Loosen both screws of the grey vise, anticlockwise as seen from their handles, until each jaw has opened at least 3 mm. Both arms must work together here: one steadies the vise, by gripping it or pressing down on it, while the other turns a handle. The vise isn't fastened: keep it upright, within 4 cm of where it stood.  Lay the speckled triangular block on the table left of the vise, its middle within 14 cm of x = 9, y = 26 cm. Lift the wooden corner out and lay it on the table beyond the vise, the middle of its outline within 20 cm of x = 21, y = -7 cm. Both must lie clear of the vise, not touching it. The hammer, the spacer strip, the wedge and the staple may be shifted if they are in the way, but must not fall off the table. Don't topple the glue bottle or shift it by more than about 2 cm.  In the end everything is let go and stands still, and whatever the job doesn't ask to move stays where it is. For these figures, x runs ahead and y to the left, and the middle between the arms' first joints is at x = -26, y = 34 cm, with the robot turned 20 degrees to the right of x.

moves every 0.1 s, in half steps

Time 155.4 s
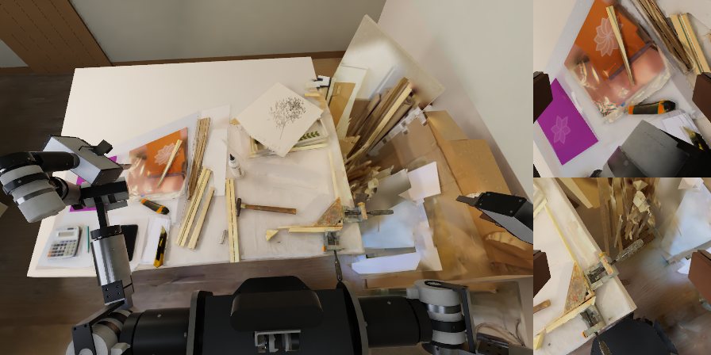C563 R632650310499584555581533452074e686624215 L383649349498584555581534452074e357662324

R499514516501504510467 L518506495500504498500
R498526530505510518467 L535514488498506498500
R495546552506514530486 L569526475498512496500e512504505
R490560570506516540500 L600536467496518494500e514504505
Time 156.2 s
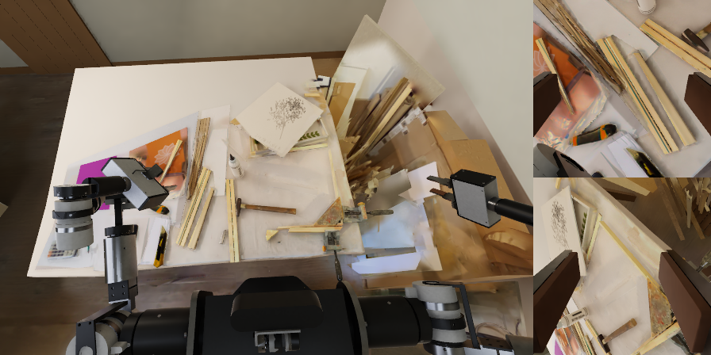C563 R626674340469568566539573444042e701641226 L421662336518585550570524433065e370666329

R465592590506514548500 L618546458496522494494
R463594588507512550500 L622546458494522494495
R470590579510510549500 L622546458494522492494
R478588569512510547500 L622548458496522492500
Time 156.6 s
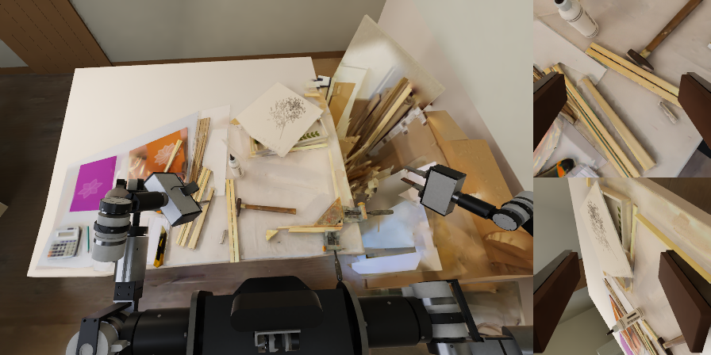C563 R618692359453546575504586449042e707653237 L447672327531585543560518422058e384671332

R491580556514510543500 L622548458496522494494
R500574544514508537500 L622548458496522494500
R512566531518506531500 L622550458496522492494
R521566519519504527500 L620552460496522492500e550532497
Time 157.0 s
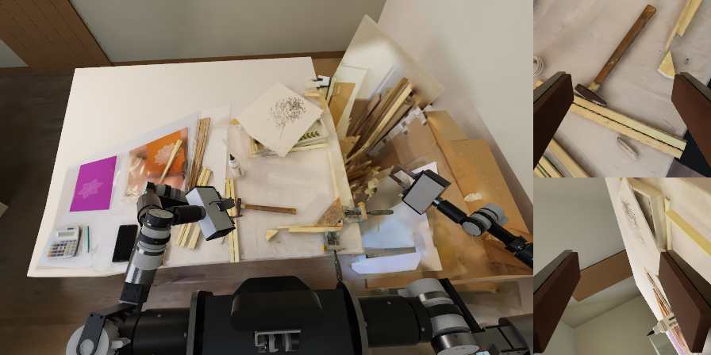C563 R619705368448521583478590463042e709662244 L474682319542584535547512413051e401680332

R530562506521500521500 L618554462496522494495e538526496
R532562492523494515500 L614556466496522494500
R533560478524488509500 L616558466494522494495
R532566466522482505500 L616562466494520494500e536528492
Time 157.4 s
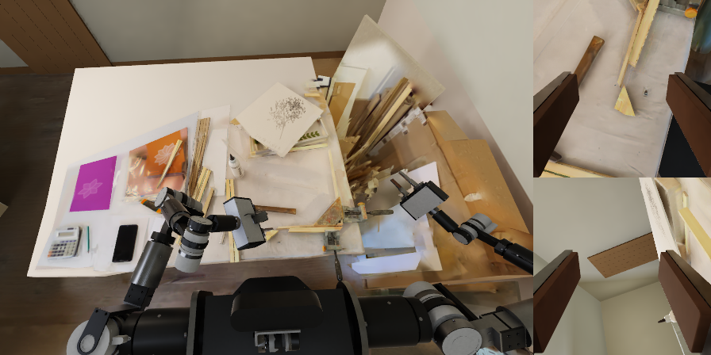C563 R626716365441498580469593479042e709663253 L500694311552582524532507406045e411688330

R529568451522474501500 L616566470496518494500e526518493
R525574439520466495500 L611568476498518496500
R522576431516454493500 L609572476496518494500
R520580423514444491500 L609576476496518494500e533528488
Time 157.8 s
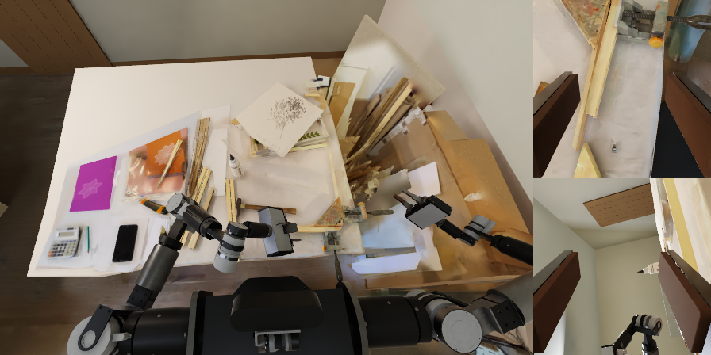C563 R631729352419488558477596487042e705665271 L524709305559579515519504402045e419696327

R524586425511434487500 L609578478496518496500e529514489
R530586431507426484500 L605580485498516496500
R528568457503434484500 L601578483496516494500
R525554479501446484500 L597572481496516494500e539516482
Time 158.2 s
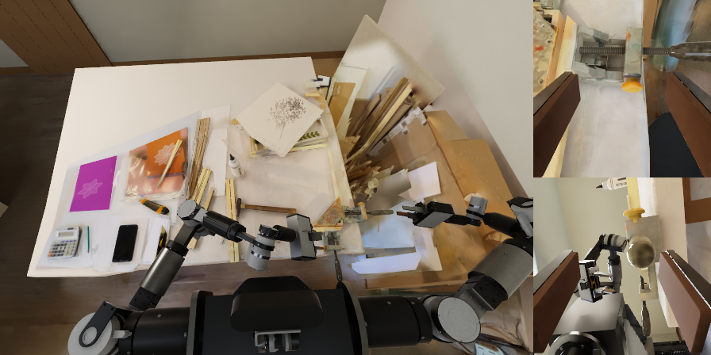C563 R637744339401496511495599484042e696672295 L547725302564577505507501400045e427701324

R516532495501462488500 L569552485498510498500e524490491
R508520502500476492500 L540534494500506500500
R504508502500488496500 L520516497
L504504500
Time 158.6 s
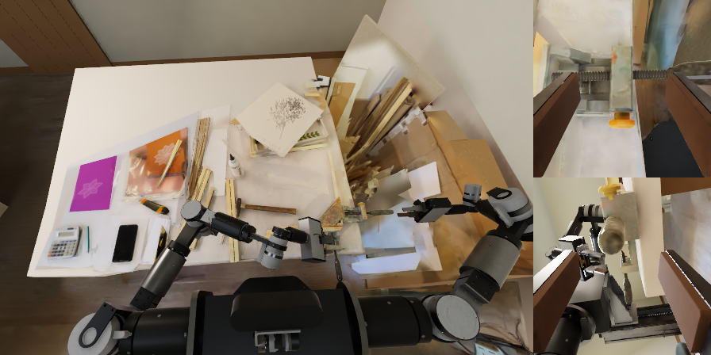C563 R639748339400501495502599484042e691676304 L555731300565576502503500400045e430700323

hold
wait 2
R480496501 L506516498
R460492502 L510532499
R448490501502502502500 L514548501500500500491
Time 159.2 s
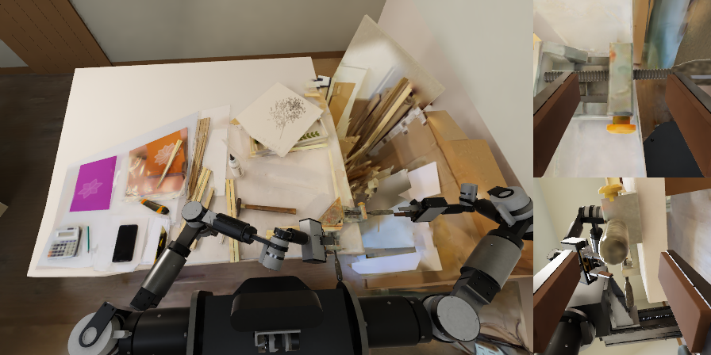C563 R633747339400501495502599484042e690674304 L557735300565576502502500400042e430701322

R442492501 L516556501498502500491e500510498
R450494497 L508546500e496500502
R458498498 L500534504
R478500499500500500471 L500518500500500500472
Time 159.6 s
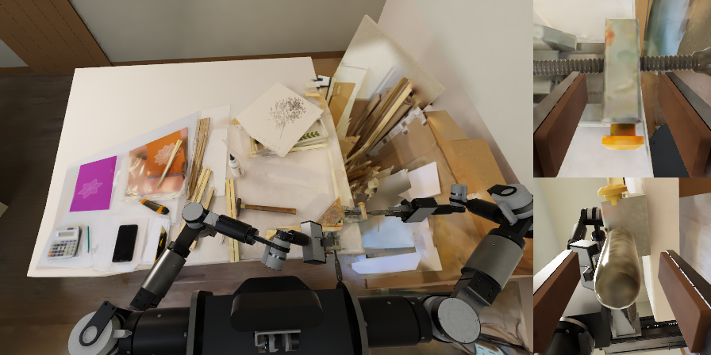C563 R624746339400501496501599484033e689671305 L558744300565576501501500400028e430703322

R494498500500500500471 L500506500500500500472
R500498500500500500488 L500500500500500500489
R500500500500500500492 L500500500500500500491
R500500500500500500492 L500500500500500500491
